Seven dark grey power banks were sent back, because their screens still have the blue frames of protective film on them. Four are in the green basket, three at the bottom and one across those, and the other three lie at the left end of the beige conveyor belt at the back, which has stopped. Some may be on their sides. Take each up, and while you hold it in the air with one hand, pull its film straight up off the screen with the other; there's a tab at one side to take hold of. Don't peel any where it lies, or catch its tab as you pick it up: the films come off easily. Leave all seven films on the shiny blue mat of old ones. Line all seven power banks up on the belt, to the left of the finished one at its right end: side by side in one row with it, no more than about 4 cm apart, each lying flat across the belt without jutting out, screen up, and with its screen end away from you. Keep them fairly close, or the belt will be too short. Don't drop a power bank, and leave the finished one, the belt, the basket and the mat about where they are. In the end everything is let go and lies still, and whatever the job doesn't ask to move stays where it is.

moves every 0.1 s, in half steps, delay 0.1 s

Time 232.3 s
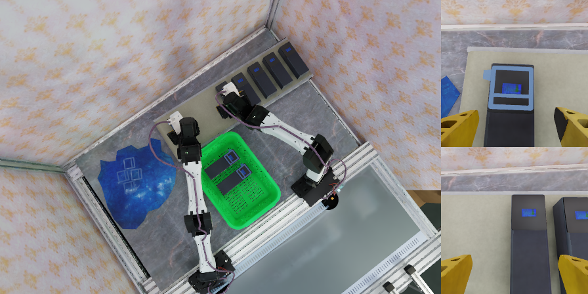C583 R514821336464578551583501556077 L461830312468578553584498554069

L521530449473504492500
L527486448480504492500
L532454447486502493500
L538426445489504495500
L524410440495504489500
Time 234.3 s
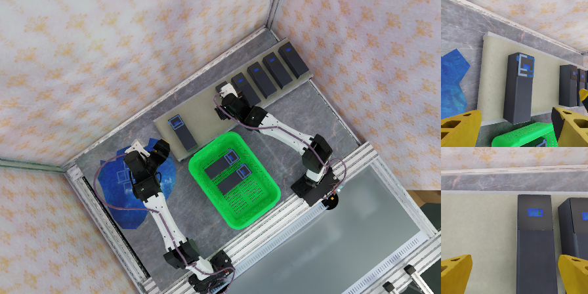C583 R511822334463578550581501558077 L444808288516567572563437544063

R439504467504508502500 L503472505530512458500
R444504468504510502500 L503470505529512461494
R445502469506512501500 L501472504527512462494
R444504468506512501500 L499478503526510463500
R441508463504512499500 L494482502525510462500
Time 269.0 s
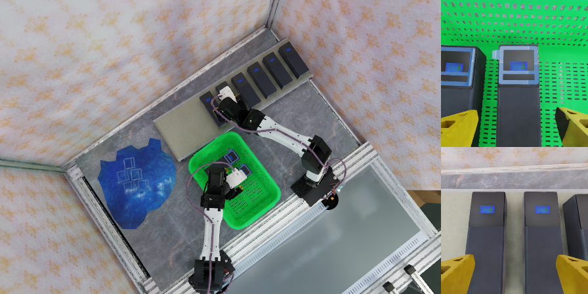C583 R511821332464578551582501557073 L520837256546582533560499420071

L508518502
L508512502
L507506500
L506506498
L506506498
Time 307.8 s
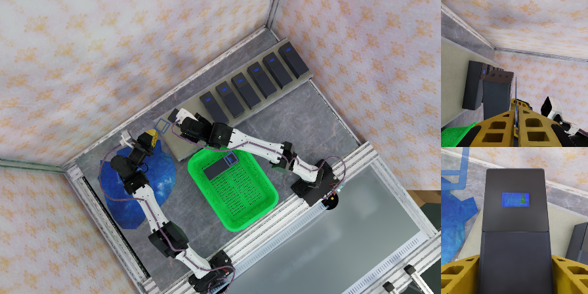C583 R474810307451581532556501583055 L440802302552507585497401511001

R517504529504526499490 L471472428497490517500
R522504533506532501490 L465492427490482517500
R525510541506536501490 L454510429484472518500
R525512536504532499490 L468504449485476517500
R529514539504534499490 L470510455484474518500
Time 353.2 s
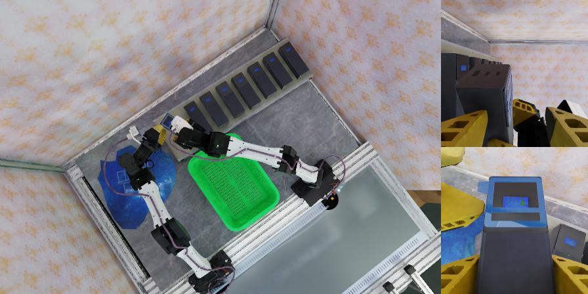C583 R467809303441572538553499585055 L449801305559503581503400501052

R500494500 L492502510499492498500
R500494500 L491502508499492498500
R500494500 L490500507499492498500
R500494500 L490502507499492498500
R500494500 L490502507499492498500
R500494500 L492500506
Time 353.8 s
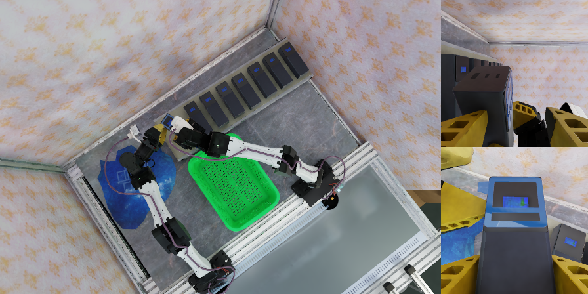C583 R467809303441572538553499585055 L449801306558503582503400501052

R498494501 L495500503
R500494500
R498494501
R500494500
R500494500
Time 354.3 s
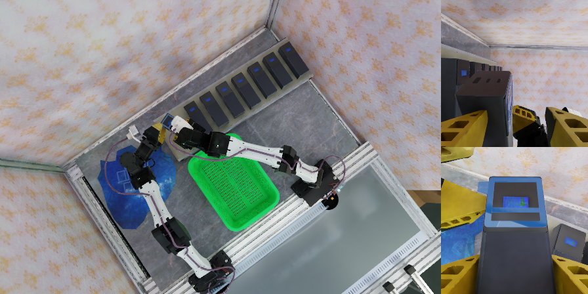C583 R467809303441572538553499585055 L448801307556503583502400502052

R498494501
R498494501 L497504499
R500496500 L494508502
R498496501 L494508502
R498494501 L496504501
R498496501 L497496499
R498494501 L497492499
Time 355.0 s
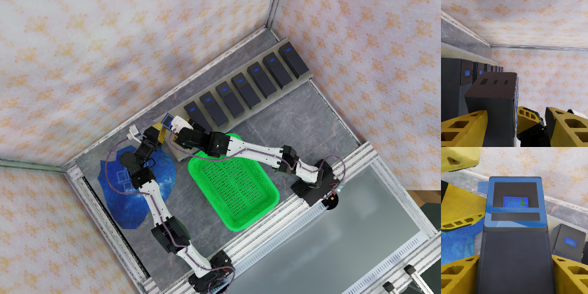C583 R467809303441572538553499585055 L448803307556504583502400503052

R498494501 L497492499
R498494501 L497492499
R498496501 L497492499
R498496501 L497492499
R500496500 L497494499
R498496501 L497496499
R498496501
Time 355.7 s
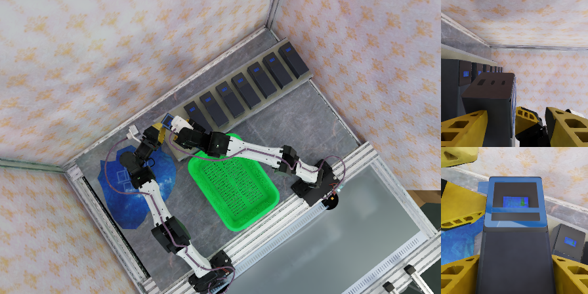C583 R467809303442572538553499585055 L448802307556503583502400502052

R500496500
R500496500
R500496500 L502500499
R499496498 L504502499
R499496498 L504502499
R497496499
R497496499
R499496498 L502504499
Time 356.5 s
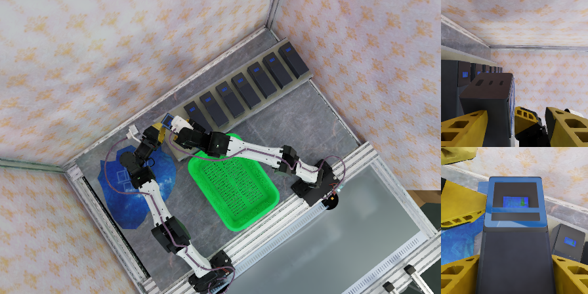C583 R467809303442572538553499585055 L448802307556503583503400501052

R498496501 L502504499
R499496498 L502504499
R499496498 L502504499
R497496499 L502504499
R497496499 L502504499
L500504500
L502504499
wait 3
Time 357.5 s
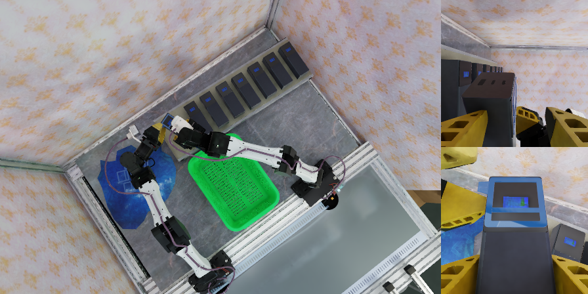C583 R467809303442572538553499585055 L448802307556503583502400502052

R498496501
hold
L500498500500500500460
L500498500501502502460
L500498500501502502466
L500496500501500502486
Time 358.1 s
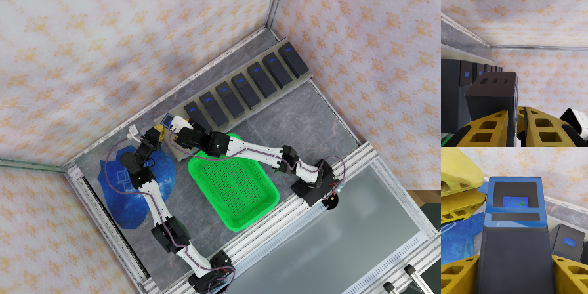C583 R467809303442572538554499584055 L448803307555503583502400502008

L500496500
L500496500
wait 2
L500484500
L500470500
L500454500
L500440500
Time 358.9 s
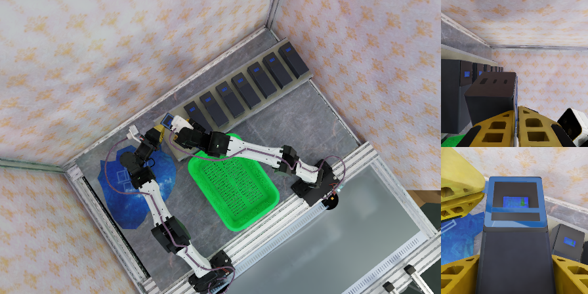C583 R467809303441571538554499584055 L448803307556503583502400502001

L502434499
L502428499
L502434496507500503500
R502504499 L502436496508500504500
R503506498 L504438495511500505500
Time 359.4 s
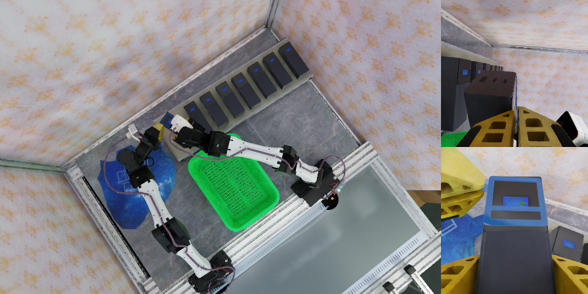C583 R466808303441571539554499584055 L448801308556506583500400507001

R503506498 L504438495512500507500
R503506498 L504440495512500507500
R503506498 L504440495512500507500
R503506498 L504442495512500507500
R503506498 L504446495512500507500
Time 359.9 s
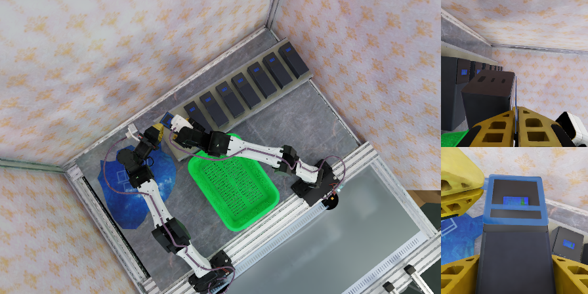C583 R466808303441571539554499584055 L448800308556506583500400507001

R503506501 L504456495508500504500
R503504501 L502484496
R501504502 L500512500
R501502502 L497528502494500495500
R502502503 L497530502494500495500
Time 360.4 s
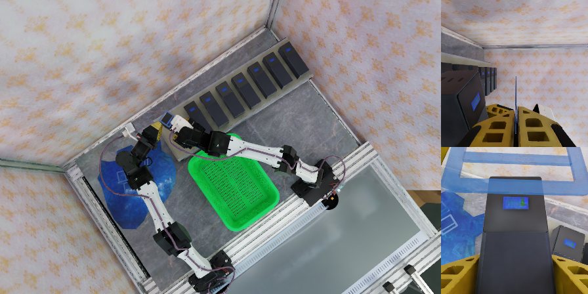C583 R466808303441571538553500585055 L448789307556502583505400499001

R502502503 L498530504494500495500
L497530502494500495500
L498530504492500496500
L498528504493500497500
L498524504
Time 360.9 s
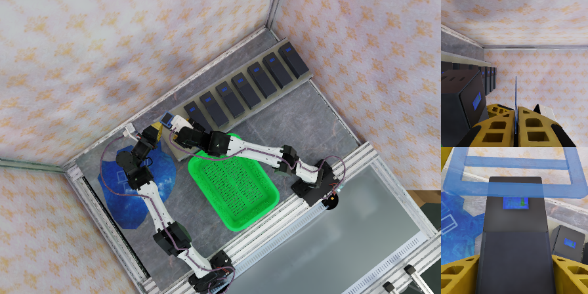C583 R466808303441571538553500585055 L448790307556502583504400500001

L498522504
L498522504
L498522504
L497520502
L498518501
L498510501
hold
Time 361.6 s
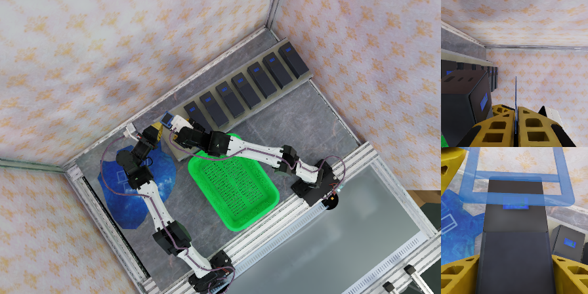C583 R467808303441571538553499585055 L448792307556503583503400502001

hold
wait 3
R498504501 L484498484
R497506502500504500490 L471498469
R496508505500508500490 L456498450
R493510507501510502490 L440490432
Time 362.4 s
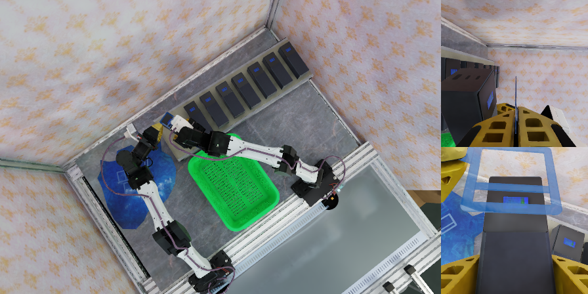C583 R467808303441571538554499584055 L447795306556504583502400504001

R491514511501512502490 L432472421505500504500
R485518510499516503490 L443472416503494508500
R482526510499518503490 L460472413499490513500
R478528510499518503490 L476472415495486513500
R471540510499522503490 L485474418491480518500
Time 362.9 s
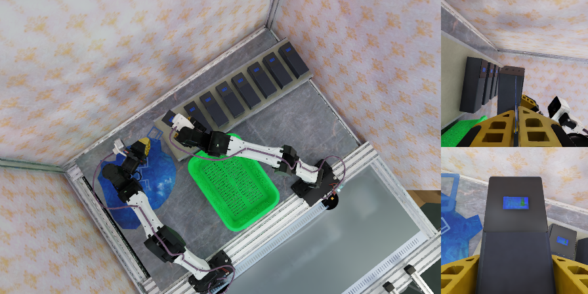C583 R468808305444571543559497581055 L433805293551509586498401512001

R465552512499526503490 L486486422485472520500
R468552507498522501490 L490484442488476518500
R472562505497524499490 L486498447484472518500
R476568507497526499490 L482510445479468519500
R478554507500524500490 L485502450484472516500
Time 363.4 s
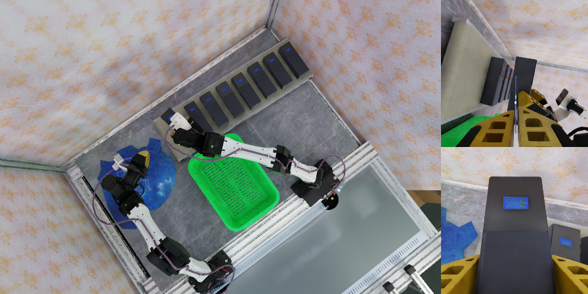C583 R465813307448570549567498574055 L432811281539523589502403525001

R483566507501524502490 L477500445484468518500
R486574507503526501490 L475502442481466522500
R487566506503524501490 L479492451486470519500
R487580506503522498490 L475496452486470519500
R489594505502520496490 L471506450485470520500
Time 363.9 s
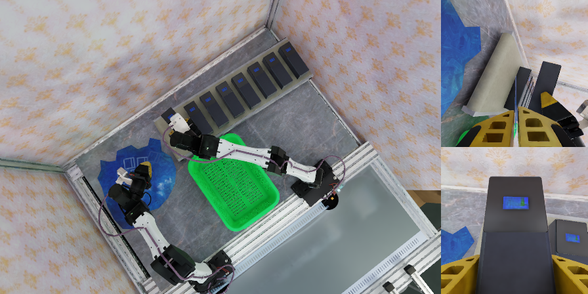C583 R463818308452569553574500567055 L430822272523540589501409541001

R491594504502518496490 L472508449485470517500
R492592503502518496490 L467516452488472518500
R495588503504516495490 L465520459491476518500
R493582504504516495490 L463526463494478519500
R495574503504514495490 L462504475499482520500
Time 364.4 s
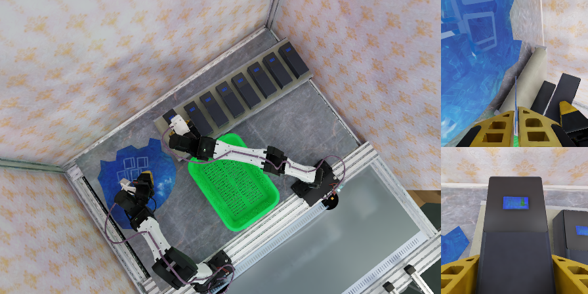C583 R463826308454570555578501563055 L428836263510554583496416555001

R495568503504514495490 L461502488505486521500
R498566504505514494490 L462500497508490519500
R499564503505514494490 L464508498508492516500
R499566503505512494490 L466516496508494512500
R501566502504512492490 L471516496507494510500
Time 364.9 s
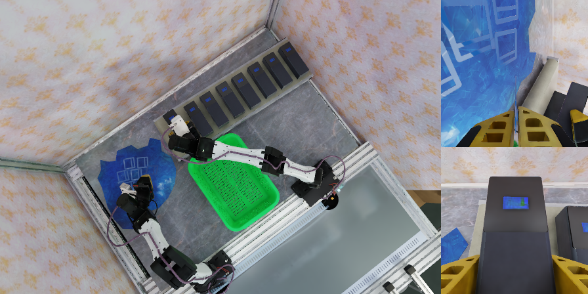C583 R462828308455569556579502561055 L425842260503557582498418557001

R501566502505510489490 L474510498507496510500
R502562503505510489490 L477496501507496510500
R504562502506510491490 L477492501508496512500
R504558502506510491490 L477494501507496510500
R504558502504510492490 L476498500507496510500
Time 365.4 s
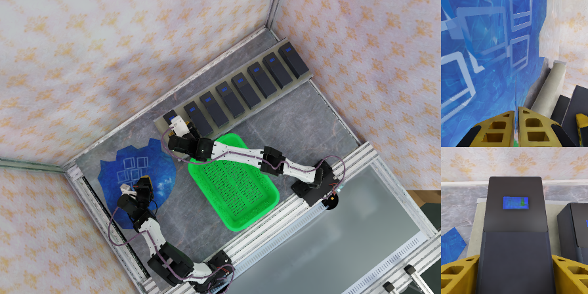C583 R462831308455569557580502560055 L424847259502556583498417556001

R504554502504510492490 L477504499506496508500
R503554501504510492490 L479502497506496508500
R503554501506510491490 L480494499506496508500
R504554502506510491490 L482492498504496507500
R504554502506510491490 L482492498504496507500
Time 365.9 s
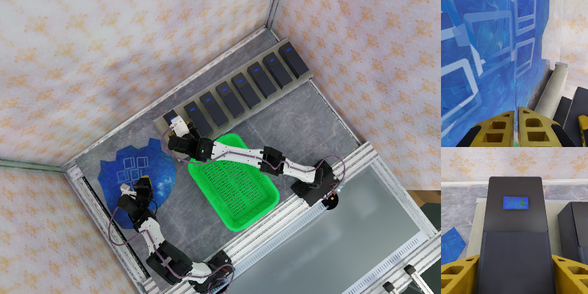C583 R462831308455569557580502560055 L423849259501556583499417556001

R504554502506510491490 L482492498504496507500
R504552502503508491490 L482492498504496507500
R506540501502506492490 L484492498503496505500
R507520503501504494490 L490492500
R505494504 L496494501
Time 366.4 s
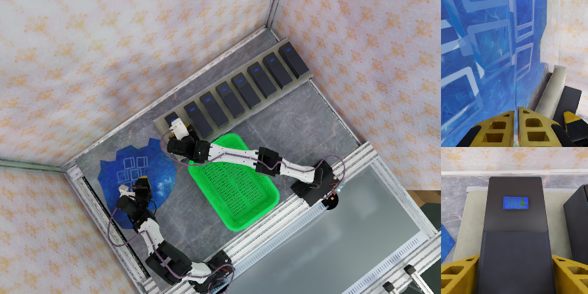C583 R462839307460570559582499557055 L421848259499555583499417555001

R506486505 L499496503
R504486507 L501496502
R503488505
R502488503
R504488502
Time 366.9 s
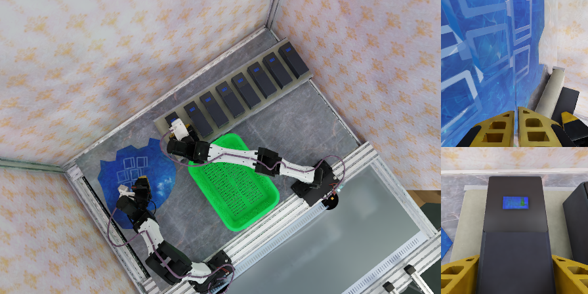C583 R462839307460569560582498557055 L421848259498555584500416555001

R502488503
R502488503
R501488502
R505484504
R509482506
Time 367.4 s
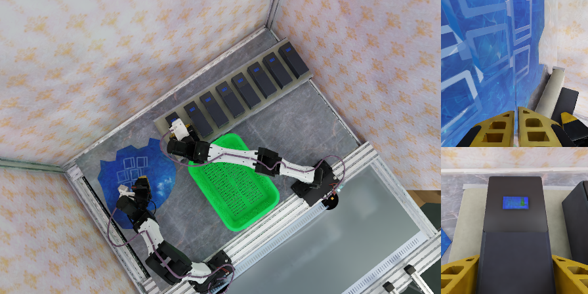C583 R462839307461570560582497557055 L421848259498555584500416555001

R508482504
R506484501
R506484498
R507484500
R506484498
R506484498
R506484498
R506484498
R507480500
R508474502
R506472501
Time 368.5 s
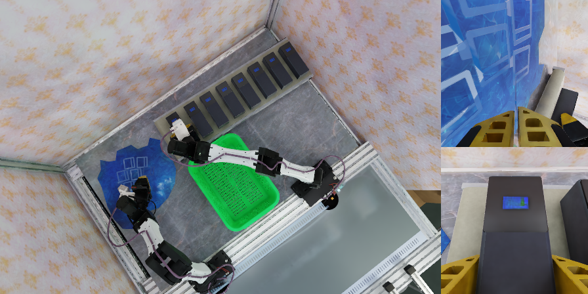C583 R463839307461570560582497557055 L421848259498555584500416555001

R504470502
R501476502
R500482500
R498484501
R498484501
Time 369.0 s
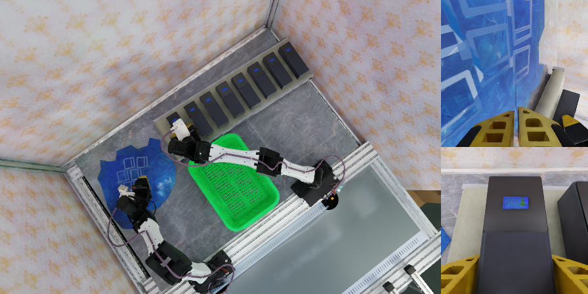C583 R463838307461570560582497557055 L421848259498555584500416555001

R498484501
R498484501
R498484501
R498484501
R498484501
R498484501
R498486501
R498490501
R498496501
hold
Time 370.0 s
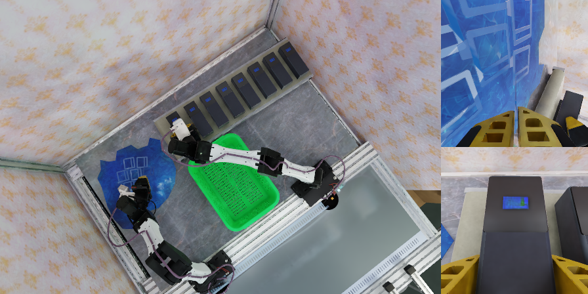C583 R464835307461570560582497557055 L421848259498555584500416555001

R498504501
R497504499
R497514499
R497524499
R497532499
R497540499
R497534499
R494524499
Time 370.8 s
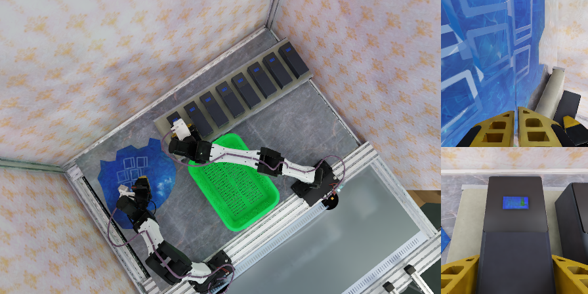C583 R464838307461570560582497557055 L421848259498555584500416555001

R490516500499500503514 L500498500500500500518
R486512497501500504508 L500498500500500500518
R491494494501500504507 L500488490500500500513
R513538479492494484500 L501478480
R525642469482490456500 L499480481
